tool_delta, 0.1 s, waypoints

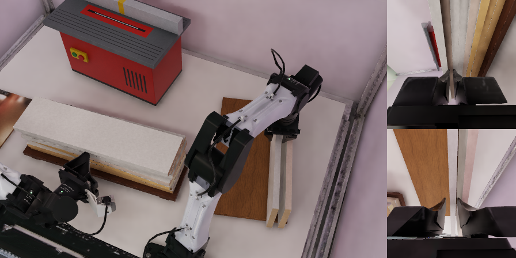R 224 946 650, 6 92 38, 99 0 -15, 26. L -275 945 575, 53 15 84, -8 99 -13, 4. Camera 1073, 0 82 58, 100 0 0

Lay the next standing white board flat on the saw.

R500502515500499500499 L507482488502499498501
